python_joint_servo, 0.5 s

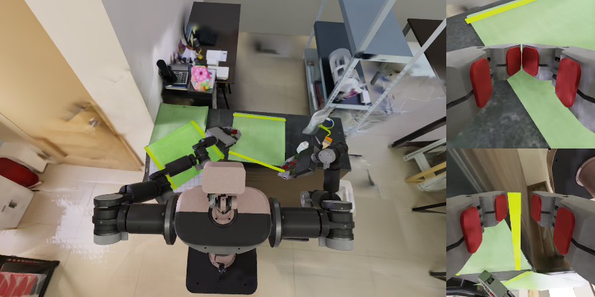R joints -67 83 -96 123 40 -127 -37, 381 -336 10, 14 38 -92, -93 38 1, 39. L joints -122 -117 146 -46 13 37 -34, 644 -77 17, 62 -50 -61, -64 -77 -2, 8. Camera -191 1 1250, 50 1 -87, 2 -100 1
right.servo_j([-1.172, 1.443, -1.668, 2.140, 0.690, -2.213, -0.640])
right.gripper.move(0.039)
left.servo_j([-2.128, -2.041, 2.553, -0.796, 0.225, 0.643, -0.587])
left.gripper.move(0.008)

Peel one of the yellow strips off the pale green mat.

right.servo_j([-1.184, 1.446, -1.670, 2.140, 0.681, -2.202, -0.645])
right.gripper.move(0.038)
